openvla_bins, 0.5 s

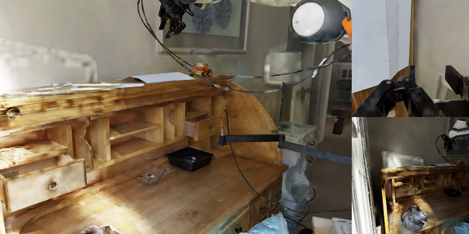R -45 -344 1125, -41 55 73, -54 -79 29, 42. Camera 531, 0 -98 -22

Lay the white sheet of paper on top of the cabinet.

128 128 128 128 128 128 127
